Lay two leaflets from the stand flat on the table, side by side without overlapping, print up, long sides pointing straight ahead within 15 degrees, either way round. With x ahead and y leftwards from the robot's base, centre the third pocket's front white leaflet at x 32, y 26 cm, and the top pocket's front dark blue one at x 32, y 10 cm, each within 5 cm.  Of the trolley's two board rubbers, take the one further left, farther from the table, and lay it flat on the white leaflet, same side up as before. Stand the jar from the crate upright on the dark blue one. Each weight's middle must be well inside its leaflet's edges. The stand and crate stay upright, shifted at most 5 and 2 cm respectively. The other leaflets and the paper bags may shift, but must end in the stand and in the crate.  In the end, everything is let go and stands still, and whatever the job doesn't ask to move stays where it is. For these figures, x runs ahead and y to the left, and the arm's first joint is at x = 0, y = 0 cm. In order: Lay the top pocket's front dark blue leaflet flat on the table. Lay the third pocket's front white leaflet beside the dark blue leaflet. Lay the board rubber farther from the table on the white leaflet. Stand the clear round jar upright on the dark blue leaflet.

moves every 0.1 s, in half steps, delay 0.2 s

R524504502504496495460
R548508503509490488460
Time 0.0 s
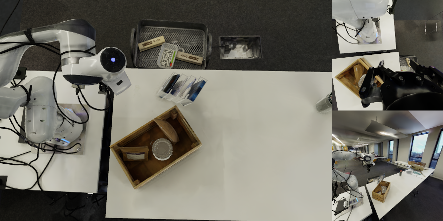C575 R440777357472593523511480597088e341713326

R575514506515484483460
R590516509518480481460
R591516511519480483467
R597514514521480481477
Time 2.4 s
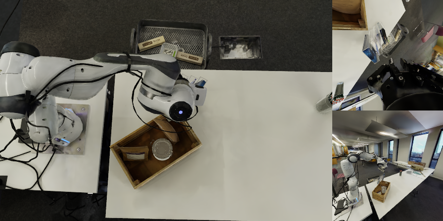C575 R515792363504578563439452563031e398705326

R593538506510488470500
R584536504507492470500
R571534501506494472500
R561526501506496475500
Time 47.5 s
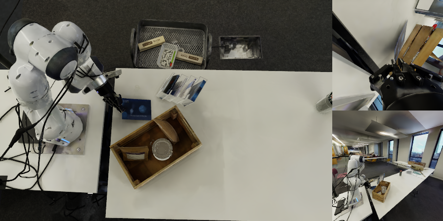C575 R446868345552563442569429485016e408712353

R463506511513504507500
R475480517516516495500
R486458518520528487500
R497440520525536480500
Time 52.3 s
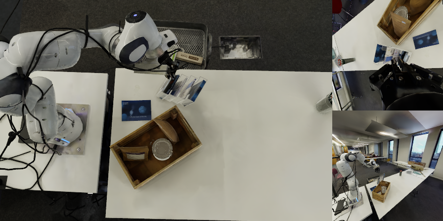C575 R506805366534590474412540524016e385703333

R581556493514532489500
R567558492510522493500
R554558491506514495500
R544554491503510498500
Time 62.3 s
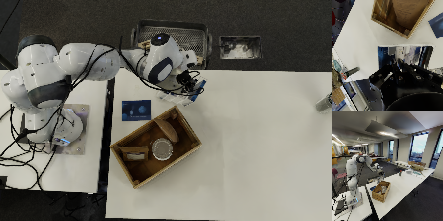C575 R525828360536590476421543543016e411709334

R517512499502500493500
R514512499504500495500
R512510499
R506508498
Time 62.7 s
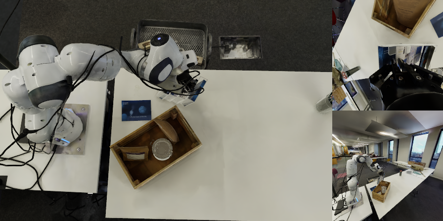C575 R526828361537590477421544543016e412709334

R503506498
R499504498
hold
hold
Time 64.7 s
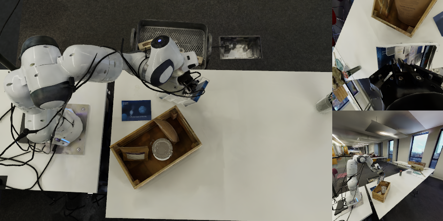C575 R528829360538590478422544544016e413710333

R511482494
R512480496
R512480496
R512480499
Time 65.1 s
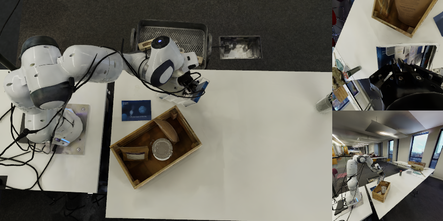C575 R528829360538590478422544544016e413710333

R512480499
R512480499
R512480499
R510480500
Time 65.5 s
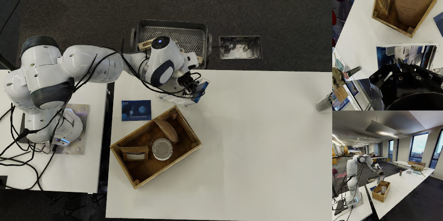C575 R528829359538590478422544545016e413710333

R506486498
R500490497
R496496498
R494498499
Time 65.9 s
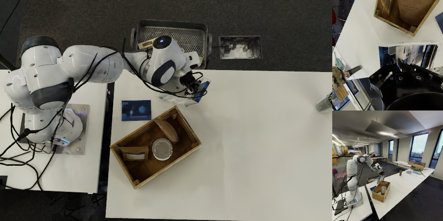C575 R530827360539590479422544544016e413710333

R494498499
R496498501
R496498501
R496498501
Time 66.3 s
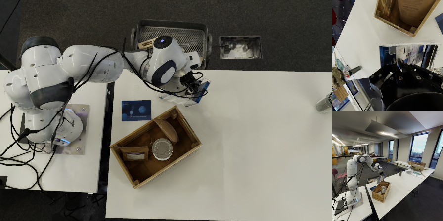C575 R530827359538590478422544544016e413710333

R496498501
R496498501
R496498501
R496498501
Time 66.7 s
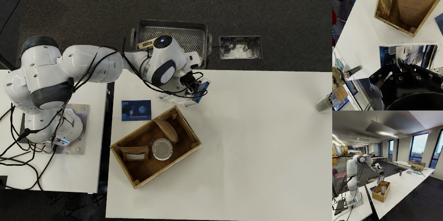C575 R530827359538590478422544544016e413710333

hold
hold
hold
hold
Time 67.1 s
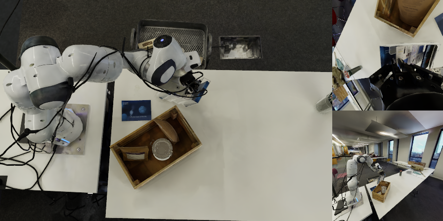C575 R530827359538590478422544544016e413709333

hold
hold
hold
hold
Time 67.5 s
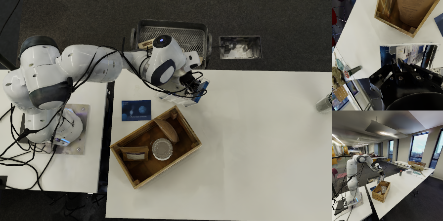C575 R529827359538590478422544544016e412709333

hold
hold
hold
hold
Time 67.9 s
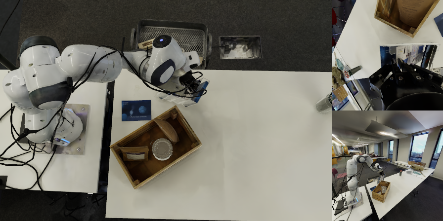C575 R529827359538590478422544544016e412709333

hold
hold
hold
hold
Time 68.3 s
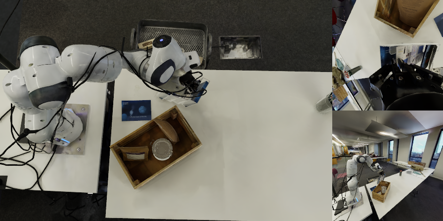C575 R529827359538590478422544544016e412709333

hold
hold
hold
hold
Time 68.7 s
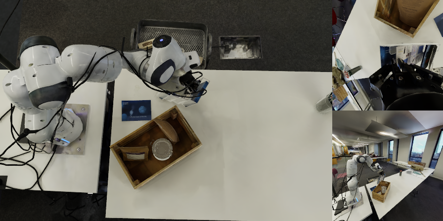C575 R529827359538590478422544544016e412709333

hold
hold
hold
hold
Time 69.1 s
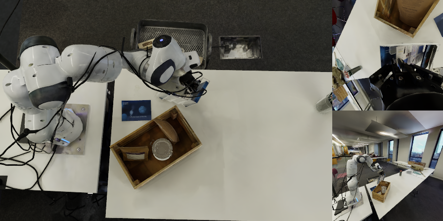C575 R529827359538590478422544544016e412709333

hold
hold
hold
hold
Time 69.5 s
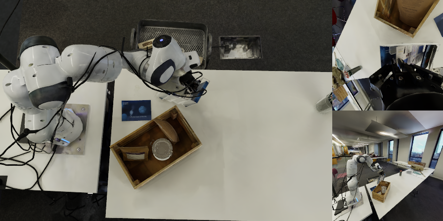C575 R529827359538590478422544544016e412709333

hold
hold
hold
hold
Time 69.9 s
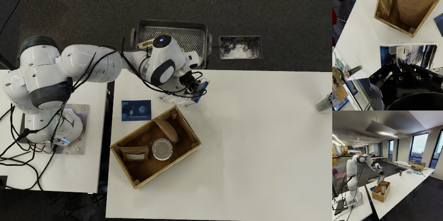C575 R529827359538590478422544544016e412709333

hold
hold
hold
hold
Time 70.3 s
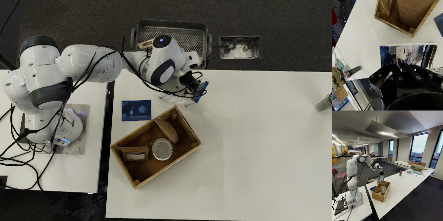C575 R529827359538590478422544544016e412709333

hold
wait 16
R497498502507500512484
R494496505515500526484
R492490503520498540487
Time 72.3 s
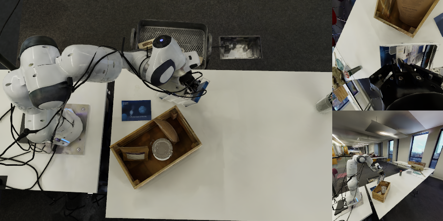C575 R529827360538590478422544545014e412709333

R496480501523496546493
R500474503524494547494
R502472506525492549495
R503468508526492550500
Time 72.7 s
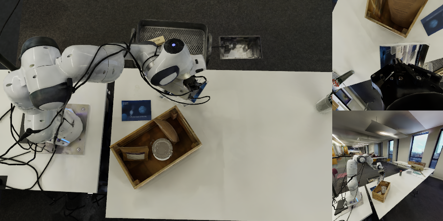C575 R527826360521597488417524551004e414710332

R503468510527492552497
R507460510530492552497
R511454511532492551498
R513462510524492537498
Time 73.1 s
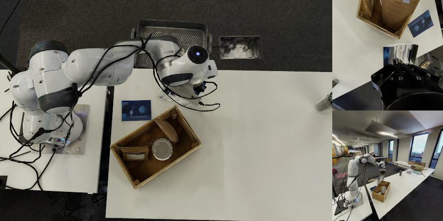C575 R526822359497600501415497552002e419712330

R511474511517492522498
R505484514510492513499
R499486516507492510499
R497484515506494505499
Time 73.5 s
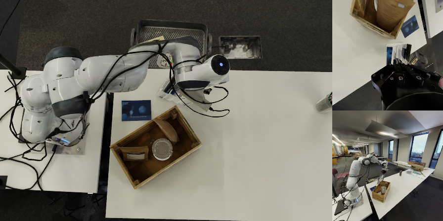C575 R527819359481598510417479551001e427717328

R496484511506494505499
R498486507505496504499
R498490504
R500496503
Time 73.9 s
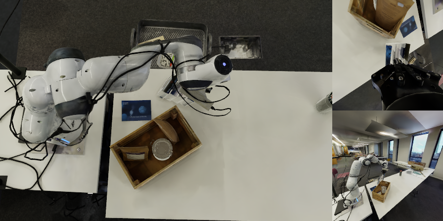C575 R527817360478597512416475548001e429718328

hold
hold
hold
hold
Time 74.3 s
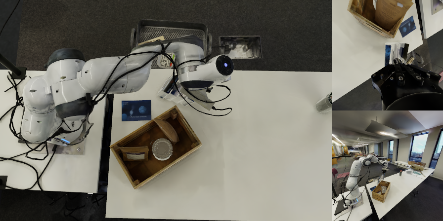C575 R527817361478597513416474548001e429718327

hold
hold
hold
hold
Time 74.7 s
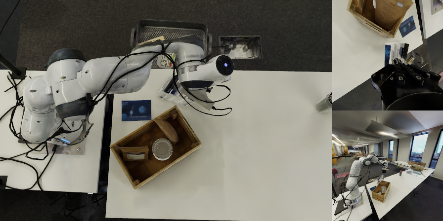C575 R527817361478597513416474548001e429718327

hold
hold
hold
hold
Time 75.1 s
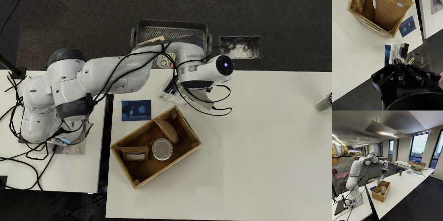C575 R527817361478597513416474548001e429718327

hold
hold
hold
hold
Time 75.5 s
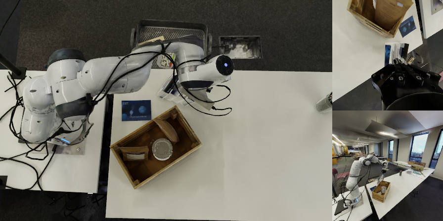C575 R527817361478597513416474548001e429718327

hold
hold
hold
hold
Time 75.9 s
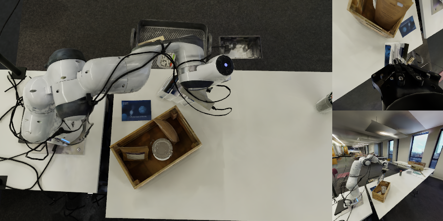C575 R527817361478597513416474548001e429718327

hold
hold
hold
hold
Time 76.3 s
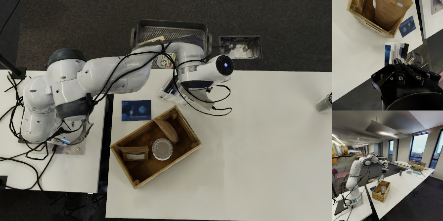C575 R527817361478597513416474548001e429718327

hold
hold
hold
hold
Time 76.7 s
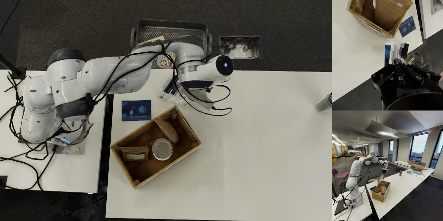C575 R527817361477597513416474548001e429718327

hold
hold
hold
hold
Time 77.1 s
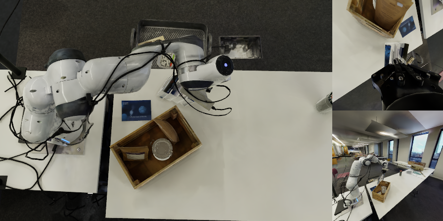C575 R527817361477597513416474548001e429718327

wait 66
R505474496
R512448493
R519412488
R523384485
R525370480
R527368479
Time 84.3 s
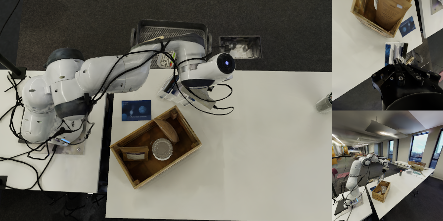C575 R529811360479597513416475548000e428718327

R508384494494490505500
R486402508488480507500
R459442529482468506500
R440476544478458507500
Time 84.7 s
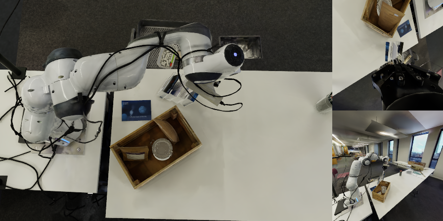C575 R531792359479597511415476547000e428717328

R444496535482464506500
R434504533480462507500
R425506527479460509500
R434504516482464506500
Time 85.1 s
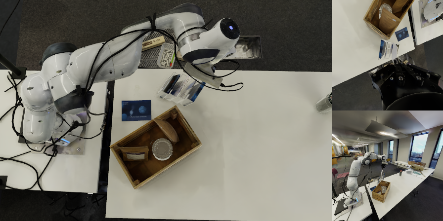C575 R525788367477597499409479535000e426717332

R427502520479462506500
R421502523479458506500
R433500514482464506500
R427502520479462506500
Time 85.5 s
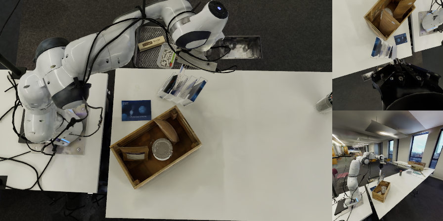C575 R517789373477596487404480521000e423715335

R423502521476460505500
R435502514479466506500
R431502518479462506500
R428504518478458507500
